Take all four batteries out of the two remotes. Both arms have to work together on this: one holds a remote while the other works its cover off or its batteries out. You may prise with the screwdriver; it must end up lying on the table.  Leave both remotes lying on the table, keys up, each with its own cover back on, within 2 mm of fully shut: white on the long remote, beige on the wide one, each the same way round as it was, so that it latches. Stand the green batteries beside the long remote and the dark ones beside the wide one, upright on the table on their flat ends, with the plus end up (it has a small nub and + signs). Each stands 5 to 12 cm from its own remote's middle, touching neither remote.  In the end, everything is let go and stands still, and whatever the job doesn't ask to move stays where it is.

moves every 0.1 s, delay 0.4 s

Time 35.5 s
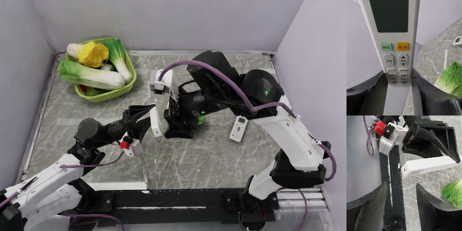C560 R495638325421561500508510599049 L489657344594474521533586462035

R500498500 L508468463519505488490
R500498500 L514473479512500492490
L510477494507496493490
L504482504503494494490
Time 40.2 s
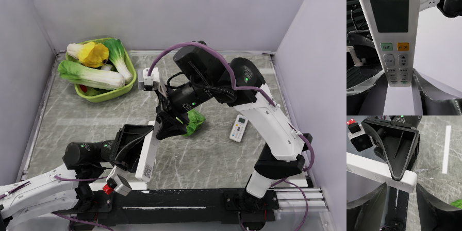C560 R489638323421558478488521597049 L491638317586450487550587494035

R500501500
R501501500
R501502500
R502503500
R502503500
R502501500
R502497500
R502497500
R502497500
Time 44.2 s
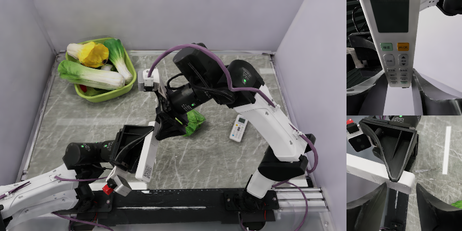C560 R488639323421557478488522597049 L490638317586450487549587493035

R491506506
R491506506
R491506506501500500479
R491506506501500500479
R491506506501501499484
R491508507501501499491 L501499502
R491508507501501499492 L502499502
R491508507501501499492 L502499502
R491508507 L502499503
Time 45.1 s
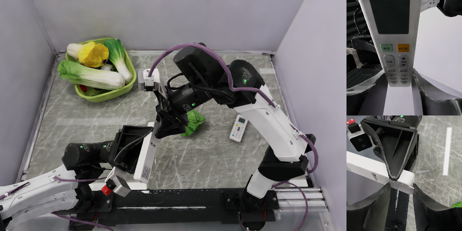C560 R488639323420556477488522597037 L490638317585450486550587494035

R491508507 L501499503
R491508507 L501499503
R491508507 L502499502
R491508507 L502500502
R491508507 L502499502
R491508507 L501499503
R491508507 L501499503
R491508507 L501499503
R491508507 L502499502
R491508507 L502499502
R491508507 L502499502
R491508507 L501499503
R493507508501501498514 L501499503
R495506509501501498506 L501499503
R498504510 L502499502
R500502509 L502499503
R500503510 L502499502
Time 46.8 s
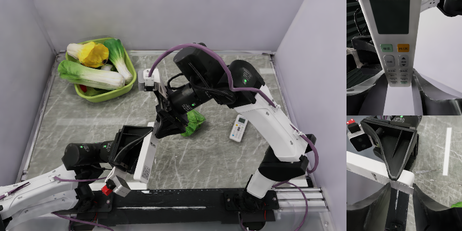C560 R488639323420556477488522597037 L490638317585450486550587494035

R500503510 L502500503
R500503508 L502500502
R500503508 L502500502
R499502507 L501499502
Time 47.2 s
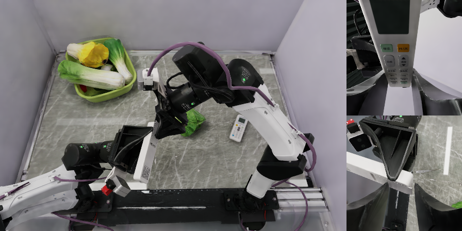C560 R488639323421556477488523597043 L490638317585450486550586494035

R499502508
R499502508
R499501508
R499501507 L500498499
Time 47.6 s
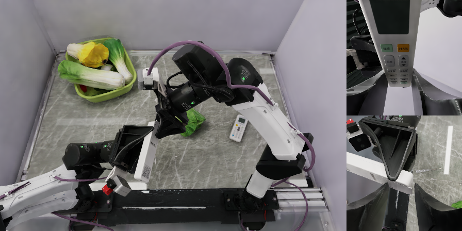C560 R488639324421557477488523597043 L490638317585450487550586494035

R498501507 L500498499
R498501507 L500498499
R498501507 L500498500
R498501507 L500498500
R498501507 L500498500
R498501507 L500498499
R498501506 L500498499
R498501505 L500498500
R498501503 L500498500
R498501502 L500498500
R497501501 L500498499
R497502500 L500498499
R499501500 L500498500
R500500500 L500498500
R501499501 L500498500
R502499501 L499498499
R503498501 L499498499
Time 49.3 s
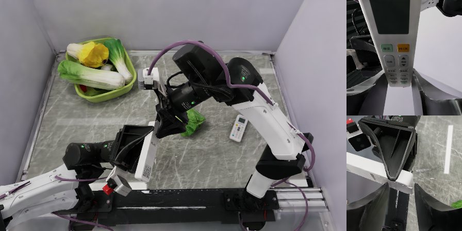C560 R489640324421557477488523597043 L490638317586450487550587493035

R504497501 L499498499
R505497501 L500498499
R507496501 L499498499
R506496501 L499498500
R506497501
R506498501
R506499501
R506499501
R506499501
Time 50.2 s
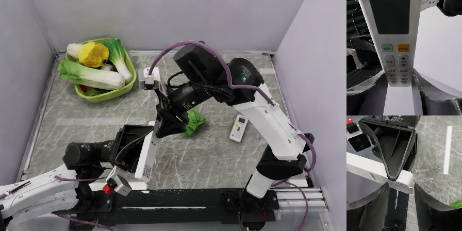C560 R489639324421557477488522597043 L491638317586450487550587493035

R506499501
R506499500
R505499498
R504499497
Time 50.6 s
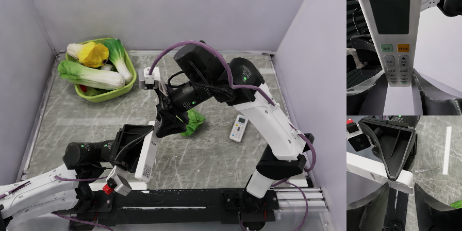C560 R489639324421557477488522597043 L491638317586450487550587494035

R504499497
R503499497
R502498498
R502498498
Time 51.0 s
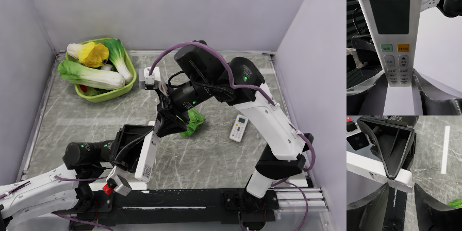C560 R489639324421558478488521597043 L491638317586450487550587494035

R502498498
R501498498
R501498498
R501498498
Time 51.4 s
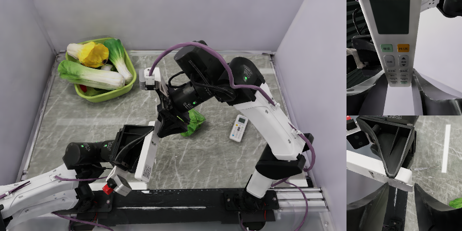C560 R490639324422558478489521597043 L491638317586450487550587494035

R501498498
R501498499
R501498498
R501498498
R501498499
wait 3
R500500499501502500532
R502498498503505499532
R503497497505508499524
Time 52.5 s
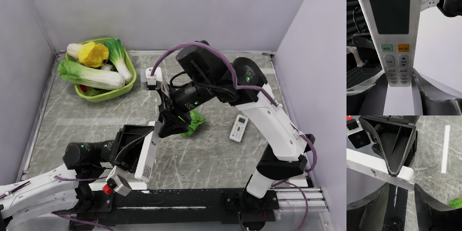C560 R490639324421558478488521597043 L491638317586450487550587494035

R504496499507510499500
R502498499509511499500
R499499502510512498500
R496501505510514498500
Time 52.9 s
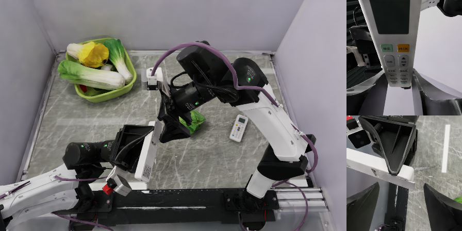C560 R491638324421558480490521597073 L491638317586450487550587493035

R495501506510514497500
R495501508510515498500
R496500508511515498500
R496498508511516499500
